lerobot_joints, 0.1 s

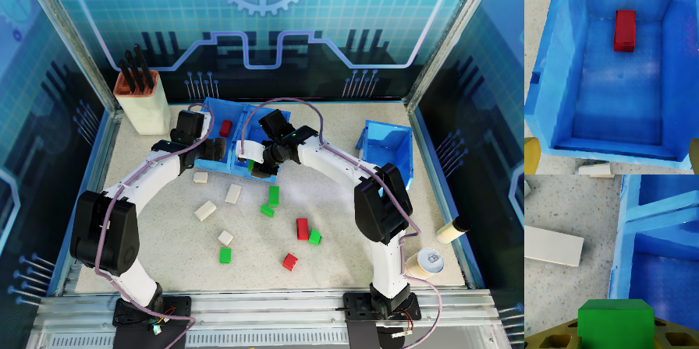R joints 36 118 97 -40 -16 -46, 387 29 120, 22 50 -84, 98 -12 18, 31. L joints -18 98 71 -20 -6 -7, 449 181 151, 67 -10 -73, -16 -99 -1, 84. Camera -118 22 918, 51 -2 -86, -2 -100 1
{"right_j1.pos": 36.0, "right_j2.pos": 118.4, "right_j3.pos": 97.2, "right_j4.pos": -39.5, "right_j5.pos": -16.1, "right_j6.pos": -46.4, "right_grip.pos": 32, "left_j1.pos": -17.5, "left_j2.pos": 98.1, "left_j3.pos": 71.1, "left_j4.pos": -19.8, "left_j5.pos": -6.1, "left_j6.pos": -6.7, "left_grip.pos": 87}

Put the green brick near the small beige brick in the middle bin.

{"right_j1.pos": 33.3, "right_j2.pos": 121.5, "right_j3.pos": 103.5, "right_j4.pos": -34.9, "right_j5.pos": -10.9, "right_j6.pos": -39.2, "right_grip.pos": 0, "left_j1.pos": -18.7, "left_j2.pos": 88.7, "left_j3.pos": 59.5, "left_j4.pos": -15.4, "left_j5.pos": -7.9, "left_j6.pos": -8.5, "left_grip.pos": 88}
